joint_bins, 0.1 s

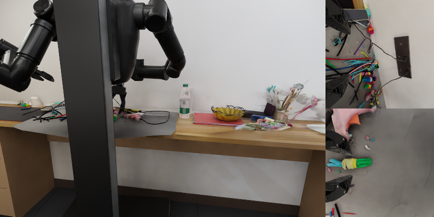R joints -43 -22 72 -98 42 -32 81, 270 56 46, -10 21 -97, -15 96 23, 49. L joints 32 9 60 -140 2 45 -77, 273 443 228, 75 -32 -57, -40 -92 0, 92. Camera -917 -317 383, 97 7 -25, 7 -100 0

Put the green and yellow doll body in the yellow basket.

128 128 128 129 129 128 127 132 128 128 128 128 128 128 128 255
